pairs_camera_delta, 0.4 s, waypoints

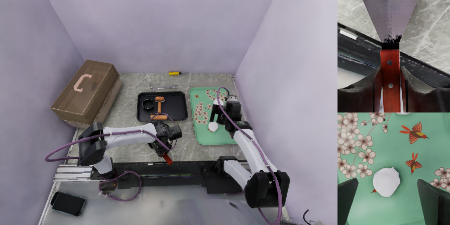R 304 28 852, 9 -29 95, 99 14 -5, 90. L -32 221 776, -6 46 88, 82 -48 31, 23. Camera 862, 2 -50 -86

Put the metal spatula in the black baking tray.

R: position x=+0 y=+0 z=+0 rotation rx=+0.1 ry=+0.0 rz=+0.0 grip=+1 | L: position x=-13 y=-97 z=-16 rotation rx=+0.9 ry=+14.4 rz=+24.9 grip=-23
